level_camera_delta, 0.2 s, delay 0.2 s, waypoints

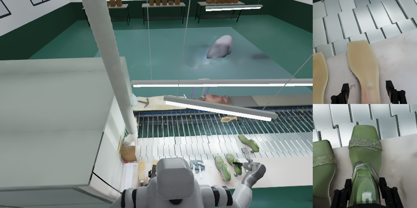R 709 1243 401, 5 91 42, 99 -1 -11, 49. L -39 1264 334, 12 71 69, 98 3 -21, 65. Camera 1362, -1 74 68, 100 2 0

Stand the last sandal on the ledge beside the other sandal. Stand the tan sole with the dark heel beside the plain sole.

R500516474508500500463 L500500501500500500502
